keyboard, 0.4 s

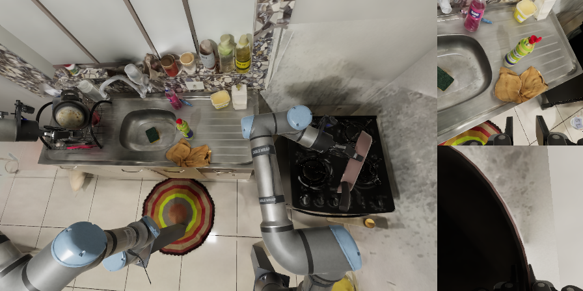R 434 752 165, 89 7 -45, -3 -98 -22, 10. L -639 679 275, 54 81 22, 81 -43 -41, 25. Camera 1118, -10 95 29, 99 10 0

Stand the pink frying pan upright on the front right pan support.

R> d9 r13 s13 i7 e5 x10
